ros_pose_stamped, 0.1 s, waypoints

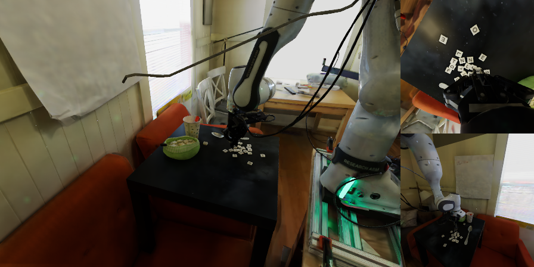R 418 -110 36, -1 0 -100, 60 80 0, 17. Camera 181 659 518, 42 -78 -47, -88 -48 0
pose: {position: {x: 0.4177, y: -0.1105, z: 0.0361}, orientation: {x: -0.319, y: -0.948, z: 0.001, w: 0.005}}
gripper: {position: 0.0171}

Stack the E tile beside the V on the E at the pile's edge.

pose: {position: {x: 0.4042, y: -0.0856, z: 0.0384}, orientation: {x: -0.397, y: -0.918, z: 0.000, w: -0.001}}
gripper: {position: 0.0000}
